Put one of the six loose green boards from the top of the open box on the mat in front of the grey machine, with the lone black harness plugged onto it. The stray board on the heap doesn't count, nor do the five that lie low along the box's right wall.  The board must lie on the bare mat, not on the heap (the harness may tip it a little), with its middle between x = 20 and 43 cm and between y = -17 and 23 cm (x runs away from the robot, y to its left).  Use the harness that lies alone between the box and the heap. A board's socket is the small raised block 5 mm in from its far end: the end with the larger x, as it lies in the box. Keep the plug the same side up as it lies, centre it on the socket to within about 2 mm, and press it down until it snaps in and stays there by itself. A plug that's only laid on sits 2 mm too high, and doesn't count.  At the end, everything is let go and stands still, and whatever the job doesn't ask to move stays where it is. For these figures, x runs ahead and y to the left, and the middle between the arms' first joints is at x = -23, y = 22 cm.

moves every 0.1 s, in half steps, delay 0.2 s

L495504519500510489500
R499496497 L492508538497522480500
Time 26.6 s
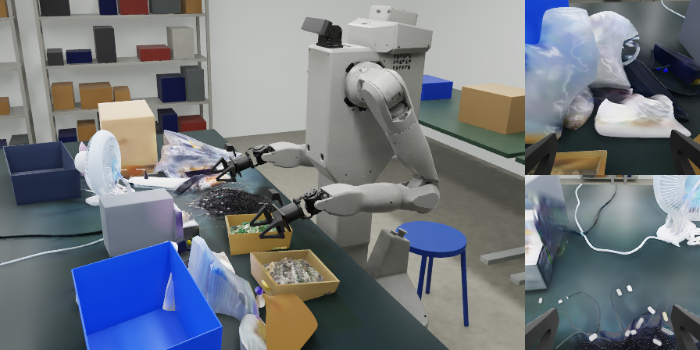C521 R450691748411531467465498594089e602688797 L495695630412533467465502594089e643688691

R499496497 L489506547494528476500
R499496497 L489498536491526478500
L489502536492526476500
L486500537492526476500
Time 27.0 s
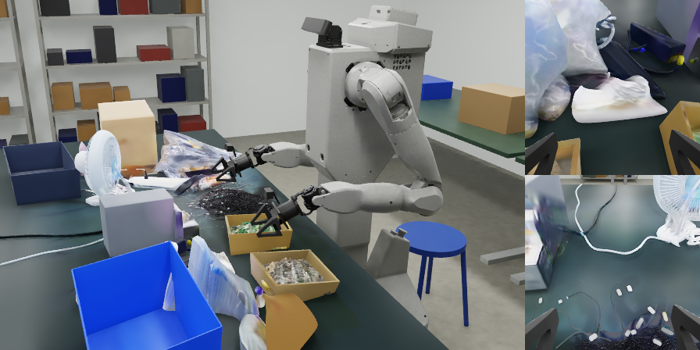C521 R450691748411531467465498594089e602688797 L494698638413545479479505598089e644688684

L485500541494528476500
L487500536493526478500
L487500536491526478500
L487502536491526478500
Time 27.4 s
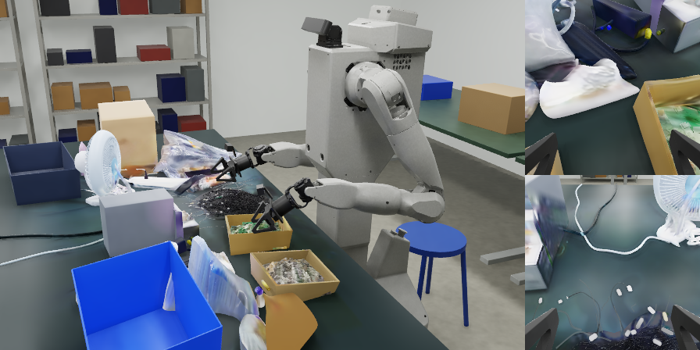C521 R450691748411531467465498594089e602688797 L492700648420560495499508600089e641688670

L486502531492528488500
L489500511493514485500
L493504514491514478500e402548722
L492508533492520469500e378556757
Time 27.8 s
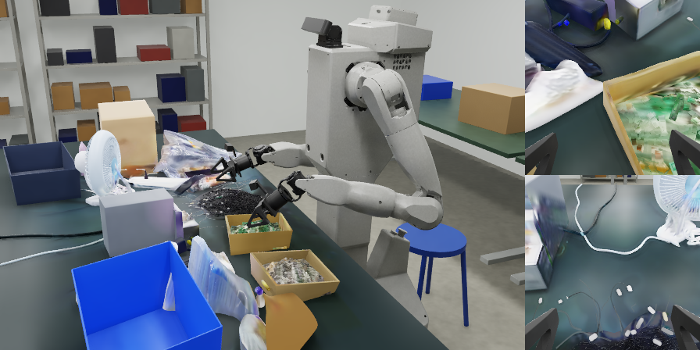C521 R450691748411531467465498594089e602688797 L490700657427568507519509598089e636689658

L489514558496526460500e360556749
L490518577499532451500e349548708
L491520580498536444500e345538657
L491520576496536443500e350530610
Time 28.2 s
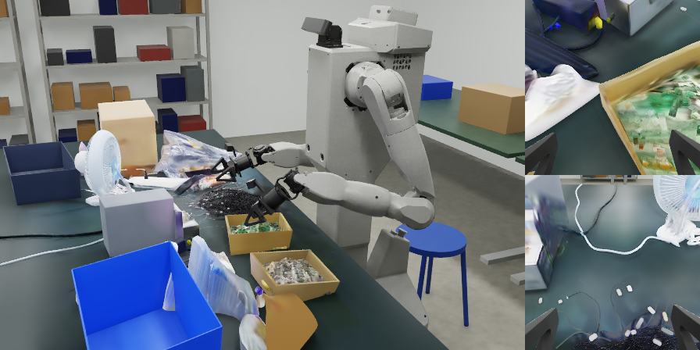C521 R450691748411531467465498594089e602688797 L489700659431572510528513595089e630692666

L492518574497536445500e361522574
L490512567497532450500e376516552
L491506552497524463500e399510552
L490500539498518471500e419506544
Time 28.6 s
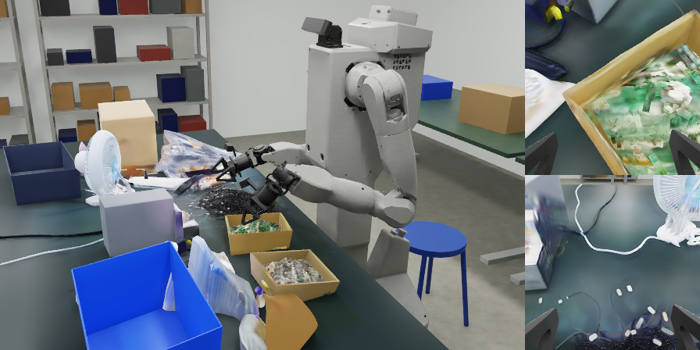C521 R450691748411531467465498594089e602688797 L489703667447583518543509590089e617695679

L486498527497512484500e441502538
L487498518498510493500
L493502512498508493500
L497508507495508490500e495500404
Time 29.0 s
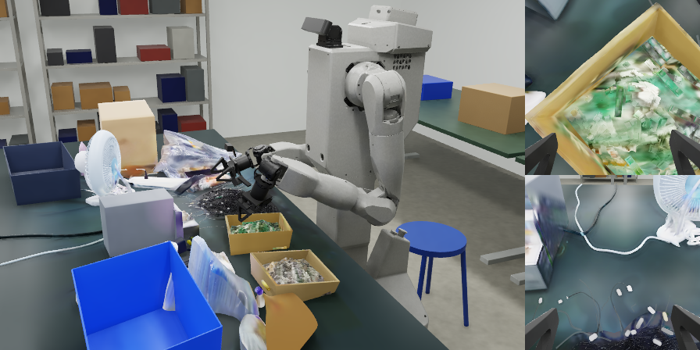C521 R450691748411531467465498594089e602688797 L487703674463590523555501584089e604697685

L496506500493508491500
L497504490493506495500e499498434
L499504487495502496500
L498500493
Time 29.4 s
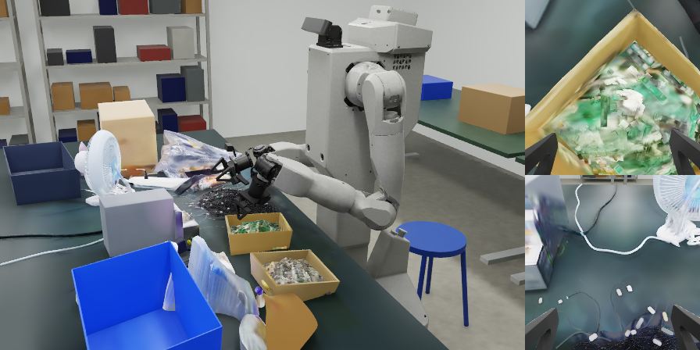C521 R450691748411531467465498594089e602688797 L487704679469592525560498580089e602697676

hold
hold
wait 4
L493510502496500499460
L485518507493500495460
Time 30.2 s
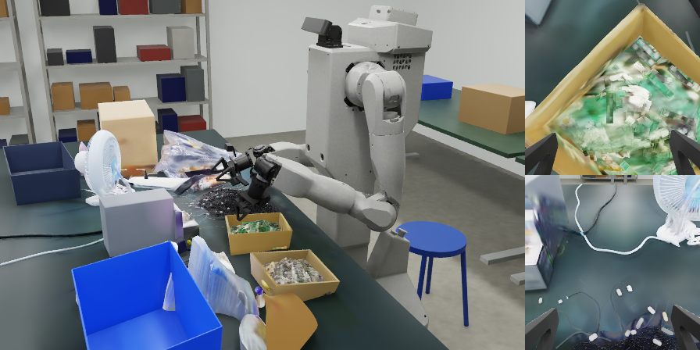C521 R450691748411531467465498594089e602688797 L487704677469592524560499580089e602697673

L482524508491500495460
L480522507493500495464
L487522506493500497480e484500554
L493522502493500497493e490500571
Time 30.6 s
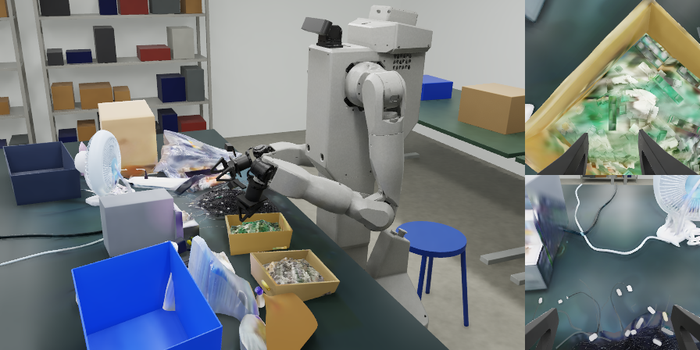C521 R450691748411531467465498594089e602688797 L485708678472594520560501580033e600697675

L496518509
L501514513
L503514503499500497500e495496560
L503514499497498497500e491494569
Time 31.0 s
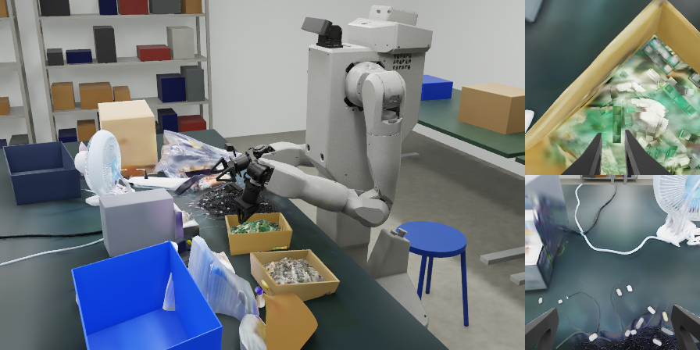C521 R450691748411531467465498594089e602688797 L483711679473595516560503580018e598697684

L501516509497498497500e491494569
L501516520
L502512507
L503508499
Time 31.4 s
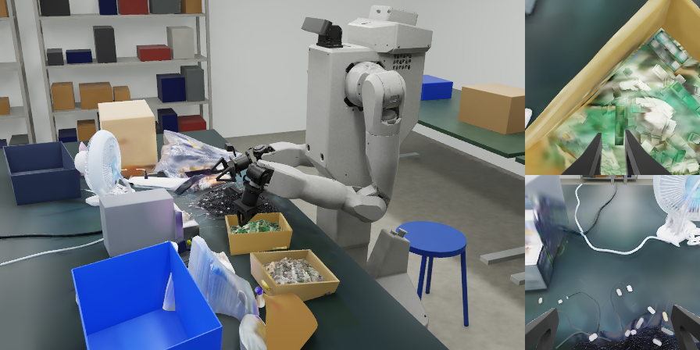C521 R450691748411531467465498594089e602688797 L483714678474596514560505580018e597696692

L503504497e498498516
Le496498516
hold
hold
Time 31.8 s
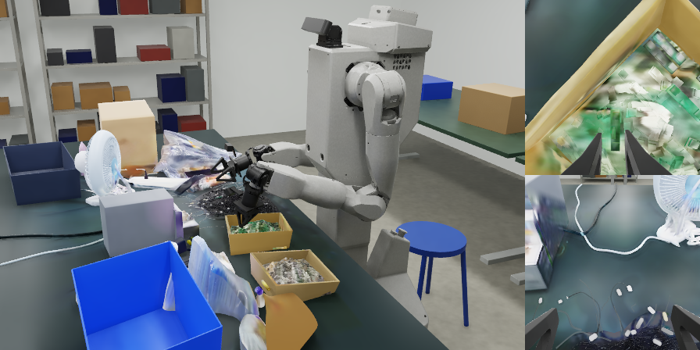C521 R450691748411531467465498594089e602688797 L483715678474596514560505580018e597696694

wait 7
L500504500
L500510500
L500514500
L501516503
L500516504e500498513
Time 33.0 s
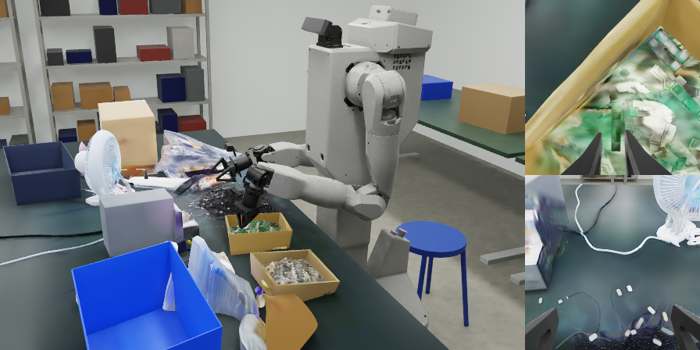C521 R450691748411531467465498594089e602688797 L483716678474596513560505580018e597695696

L499514502e500498513
L499510504
L499504504
hold
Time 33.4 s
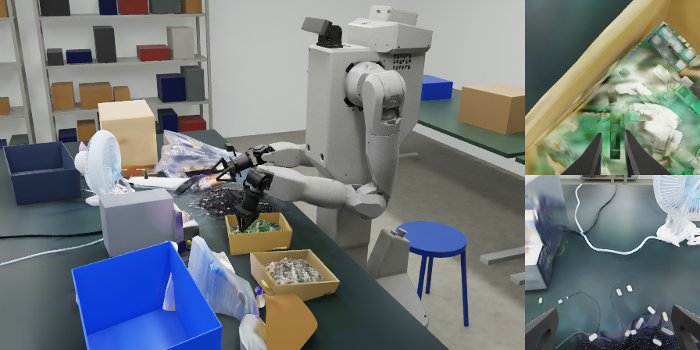C521 R450691748411531467465498594089e602688797 L483719678475596513560505580018e598695697

hold
hold
hold
hold
L500500500499500497495
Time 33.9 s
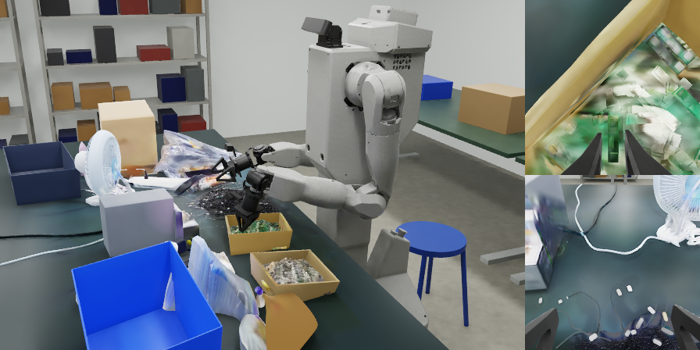C521 R450691748411531467465498594089e602688797 L483719679475596514560505580018e598695698

L500500500498500499495
L501500498498500499493
L501500498500500500495
L501500498500500500495
L500500500500500500495
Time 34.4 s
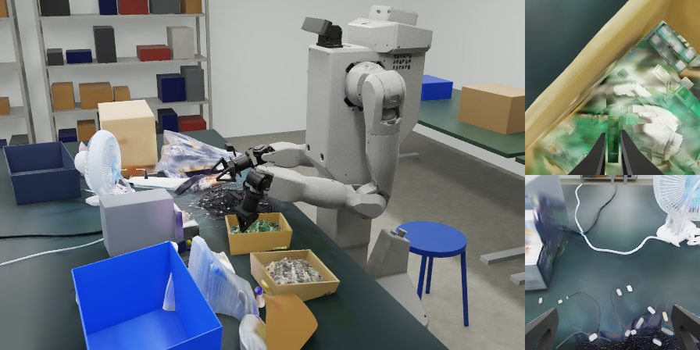C521 R450691748411531467465498594089e602688797 L483720678475596513560505580010e598695698

L500500500500500500495
L500500500500500500495
L500500500500500500506
L500492500
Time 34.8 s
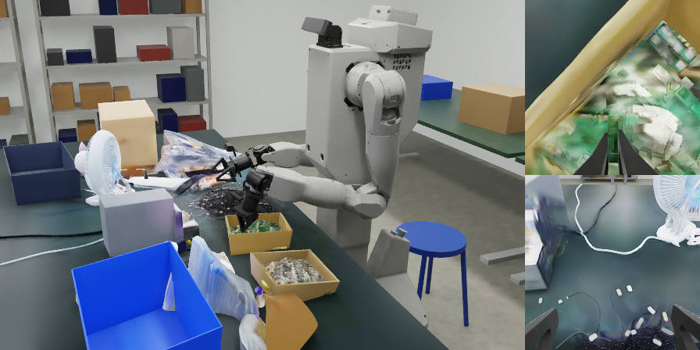C521 R450691748411531467465498594089e602688797 L483720678475596513560505580007e598695698

L500486500
L500482500
L497478497
L497484497
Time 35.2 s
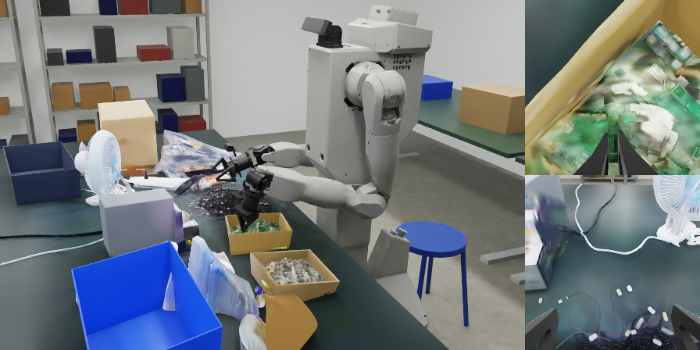C521 R450691748411531467465498594089e602688797 L484719679476596514560504580008e598695698

L498492495
L499498497
hold
hold
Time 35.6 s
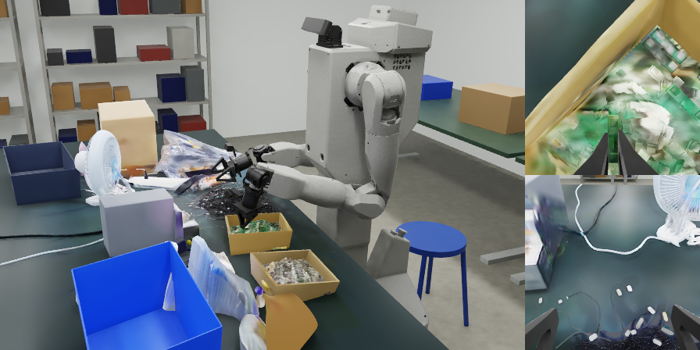C521 R450691748411531467465498594089e602688797 L483716679476596514560504580008e597695697

L490458509507510505500
L482418519513522516500
L479428511508516512500
L468462516504512506500e482506299
L462494528503514497500e466502351
L450494541506520500500e449496415
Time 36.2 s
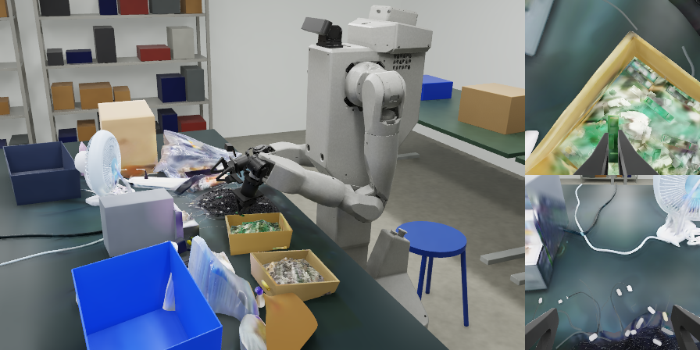C521 R450691748411531467465498594089e602688797 L480704683470592524568503574008e594696690

L436488544507518505500e435492480
L435488548507514505500
L443492562509514504500
L444496564506512500500
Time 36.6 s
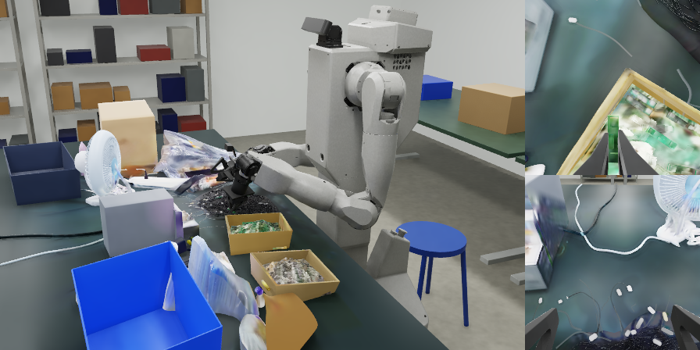C521 R450691748411531467465498594089e602688797 L471704690472591529575502566008e586696676

L441494559504508501500
L440492557502508501500
L442496557498506499500
L442504557497504497500
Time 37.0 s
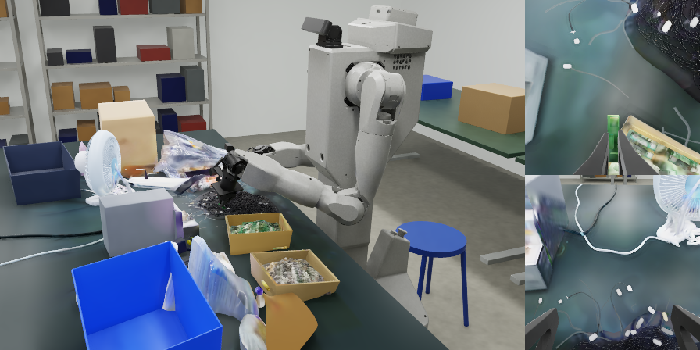C521 R450691748411531467465498594089e602688797 L461704702475590535580499561008e576694682

L444506554497502497500
L453526544495500496500e455484511
L465548532491500495500e470488506
L476558525492500493500
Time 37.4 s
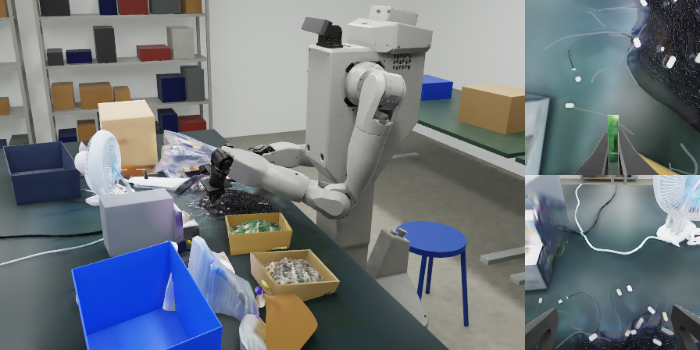C521 R450691748411531467465498594089e602688797 L451706712477592533581499558008e566691686

L485540511495498496500
L492532510495498496500
L495528509494498498500
L495532507495498496500
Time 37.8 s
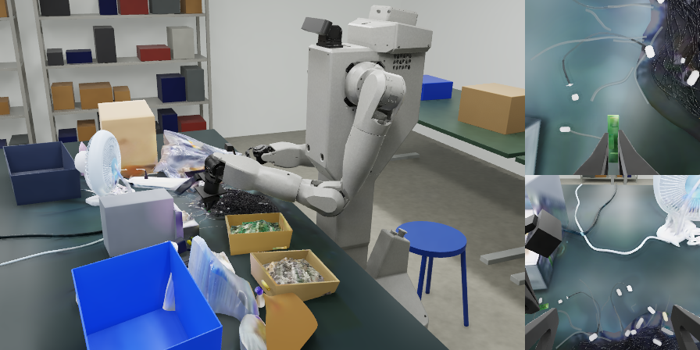C521 R450691748411531467465498594089e602688797 L447715716481594528581499559008e562689688

L499528508
L496522505497498497500
L498518506
L498516506496500499500
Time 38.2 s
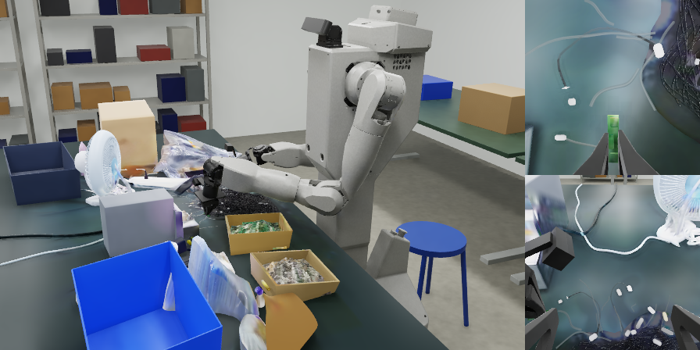C521 R450691748411531467465498594089e602688797 L446721716482595525580499560008e562689689

L498512506
L498514506
L496512505498498499500
L498508506
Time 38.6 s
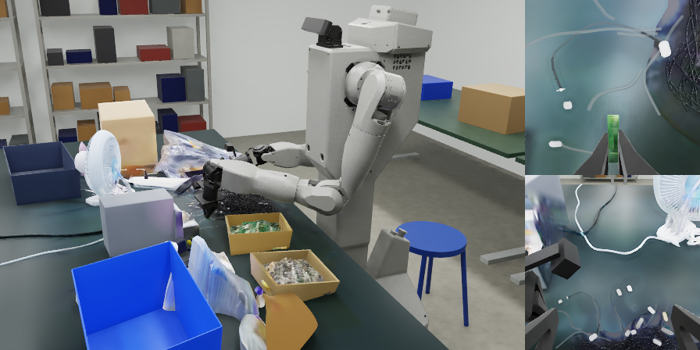C521 R450691748411531467465498594089e602688797 L446724716483596523580500560008e561688690

L500502506
L499498504
L497498503
L499498504
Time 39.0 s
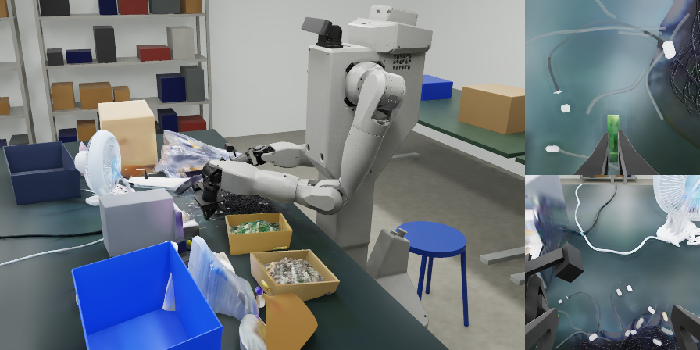C521 R450691748411531467465498594089e602688797 L446726717484596522580500561008e561688691

L499498504
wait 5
L501506498
L502510494
L503510497
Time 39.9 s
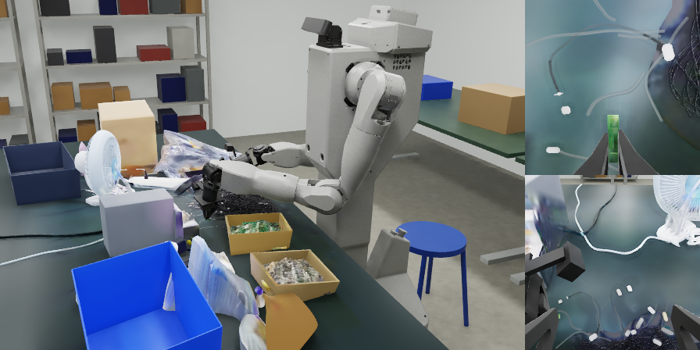C521 R450691748411531467465498594089e602688797 L446725717483596522580500561008e561688691

L503512499
L503516499
L504514500
L506514502
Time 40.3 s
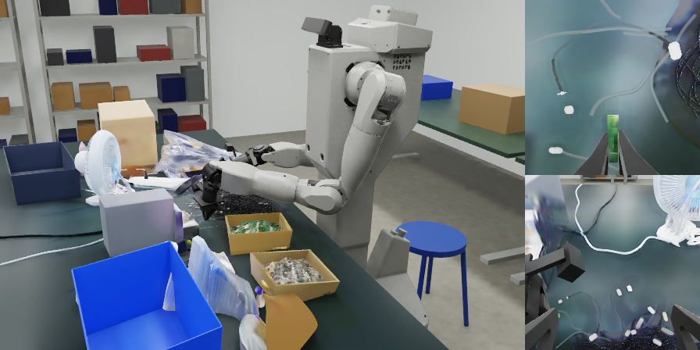C521 R450691748411531467465498594089e602688797 L445726716483596521579501561008e561688691

L505516504
L503514503
L504514506
L502514505
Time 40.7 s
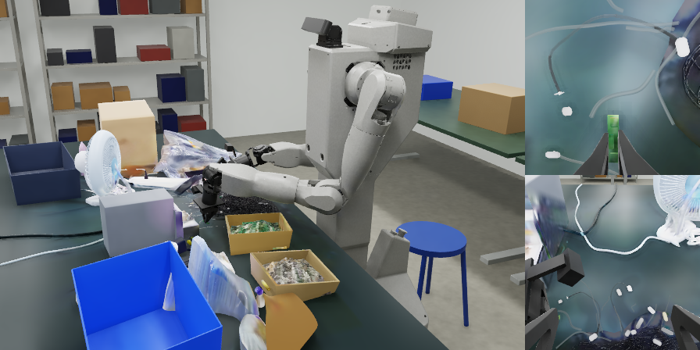C521 R450691748411531467465498594089e602688797 L445729716483596521579501561008e562688691

L503512503
L505514504
L504518501
L506518502
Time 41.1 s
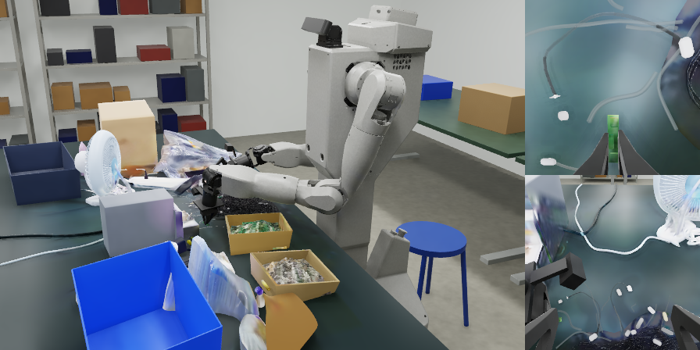C521 R450691748411531467465498594089e602688797 L445730716483596521579501561008e562688692

L500500500
L500500500
hold
hold
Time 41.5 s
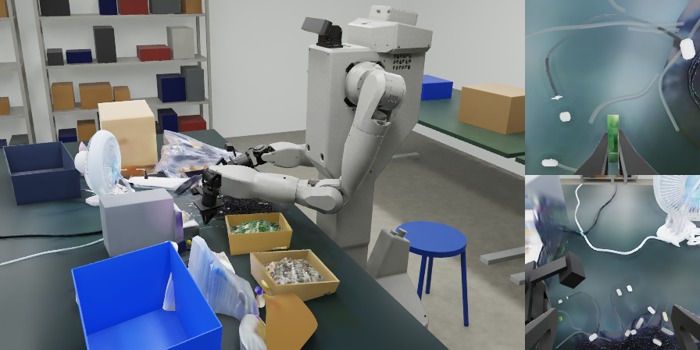C521 R450691748411531467465498594089e602688797 L445730716482596522579500561008e562688692

L502504501500500500518
L502504501500500500518
L503504499500500500513
hold
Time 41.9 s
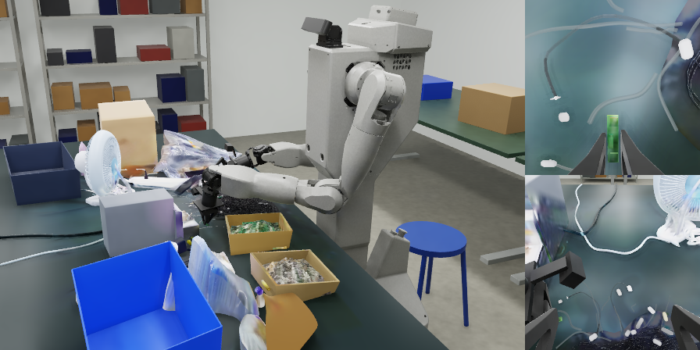C521 R450691748411531467465498594089e602688797 L445730716483596522579500561017e561688692

hold
hold
hold
hold
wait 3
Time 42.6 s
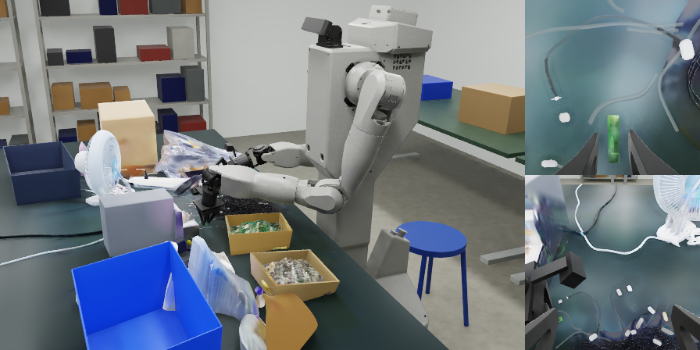C521 R450691748411531467465498594089e602688797 L445730716483596522579500561024e561688692

hold
R496506488503496493500 L503470499503498503500
R492514476506490485500 L504440495505496504500
R487512467508486484500 L505422491506494507500
R488506476505490491500 L499446487502496507500
